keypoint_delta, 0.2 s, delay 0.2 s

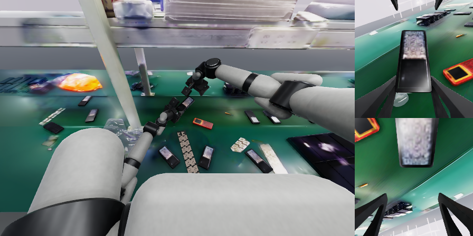R 123 386 604, 13 92 36, -71 -17 68, 80. L 18 471 525, 64 25 73, 71 18 -68, 52. Base. Camera 566, 0 72 69, 100 -1 0

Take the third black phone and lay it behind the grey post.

R499498500504500498497498504 L501500501486494514512502488 B500500500
